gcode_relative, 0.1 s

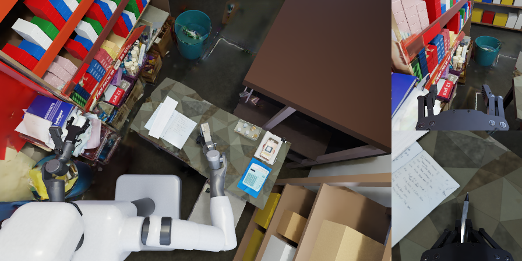R 413 -395 55, 64 18 -74, 26 -97 -1, 8. L 470 229 192, 96 -14 -26, -14 -99 1, 72. Camera 143 -358 1225, 24 0 -97, -1 -100 0

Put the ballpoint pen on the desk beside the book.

T1 G91 G1 X0.3 Y-1.4 Z-4.2 A-0.1 B-0.4 C0.0 S0.0
